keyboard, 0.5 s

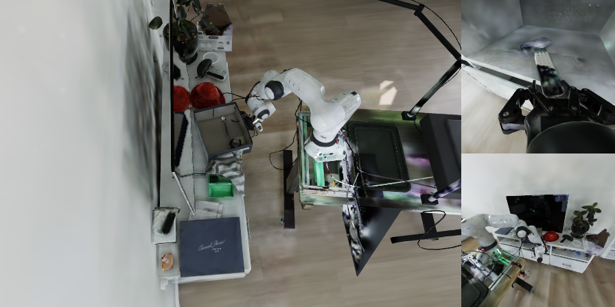R 32 1771 1046, -77 52 -37, -43 1 90, 67. Camera 1783, 1 89 46, 100 -1 0

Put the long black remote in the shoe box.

> f1 s1 x56
